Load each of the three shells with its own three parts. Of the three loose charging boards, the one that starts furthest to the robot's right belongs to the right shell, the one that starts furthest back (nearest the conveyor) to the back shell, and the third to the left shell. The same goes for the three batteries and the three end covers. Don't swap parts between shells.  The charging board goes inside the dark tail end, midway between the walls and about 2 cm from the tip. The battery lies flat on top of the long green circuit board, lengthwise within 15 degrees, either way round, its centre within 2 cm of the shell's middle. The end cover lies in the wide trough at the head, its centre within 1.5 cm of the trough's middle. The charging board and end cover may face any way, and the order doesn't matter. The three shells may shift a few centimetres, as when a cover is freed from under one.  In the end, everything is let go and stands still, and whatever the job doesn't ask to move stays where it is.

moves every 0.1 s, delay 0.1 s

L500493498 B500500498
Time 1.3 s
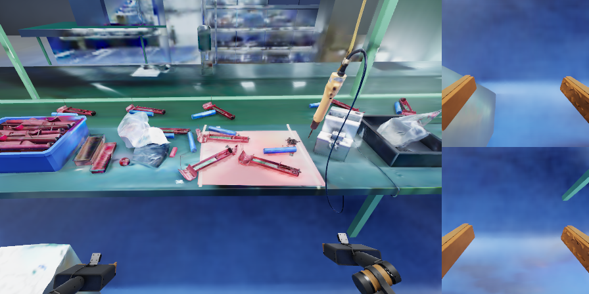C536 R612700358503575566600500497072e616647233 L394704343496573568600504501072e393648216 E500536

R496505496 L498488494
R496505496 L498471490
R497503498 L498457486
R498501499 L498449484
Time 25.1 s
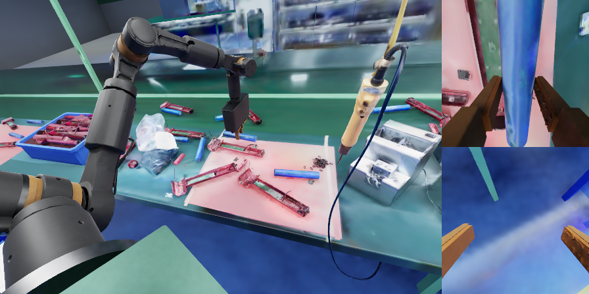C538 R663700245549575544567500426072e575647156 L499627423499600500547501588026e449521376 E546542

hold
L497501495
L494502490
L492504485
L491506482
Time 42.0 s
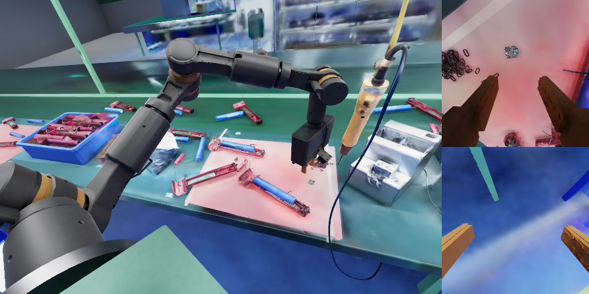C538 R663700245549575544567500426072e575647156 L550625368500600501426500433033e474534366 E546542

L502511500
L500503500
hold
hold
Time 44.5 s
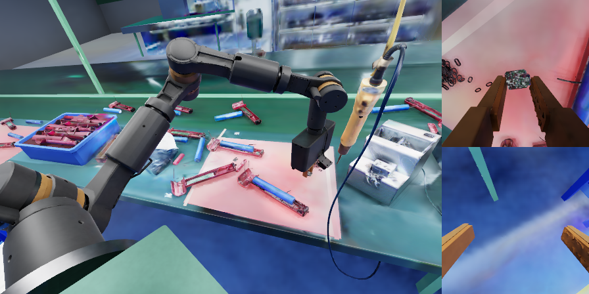C538 R663700245549575544567500426072e576647156 L545626363499600501426500433019e473532366 E546542

L469496458500498500500
L481502458500498500500
L492507459
L499511477
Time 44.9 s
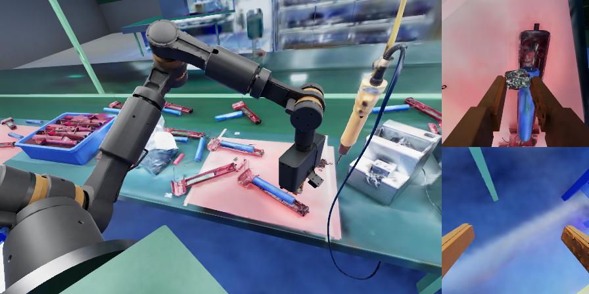C538 R663700245549575544567500426072e576647156 L535625346500600500429500430019e467524367 E546542

L499514492
L499509498
L499503500
hold
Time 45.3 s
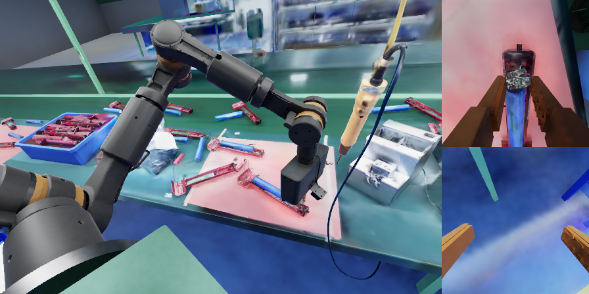C538 R663700245549575544567500426072e576647156 L535629341500600501428501430019e470525366 E546542

hold
L501507498
L502515496500499500500
L501514497
L500511499
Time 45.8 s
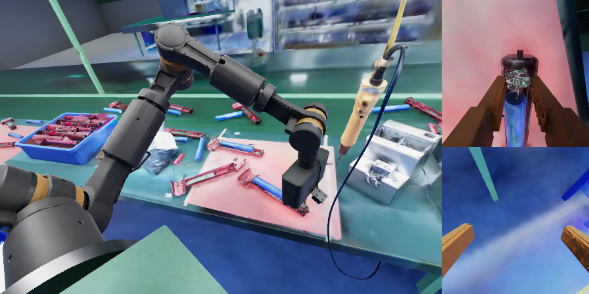C538 R663700245549575544567500426072e576647156 L536633341501600501429501430019e471526365 E546542

L500506500500500500514
L499503500499500500505
hold
hold
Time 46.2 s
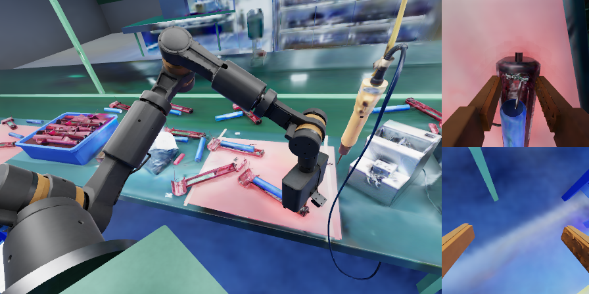C538 R663700246549575544567500426072e576647156 L536635340500600500429501430026e472528366 E546542

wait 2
L500498499
L499497499501500500500
L498499498501500500495
L498500497500500500495
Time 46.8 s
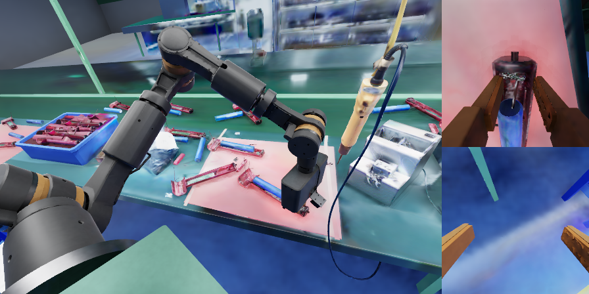C538 R663700246549575544567500426072e576647156 L535635340500600500429500430023e472527366 E546542

L499502498500500500492
L500503500500500500493
hold
hold
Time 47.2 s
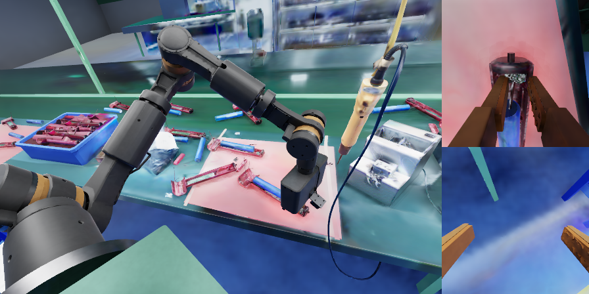C538 R663700246549575544567500426072e576647156 L535635339500600501429501430015e472527365 E546542

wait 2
L500493500
L500485500
L496476508500494500500
L492470515500488500500
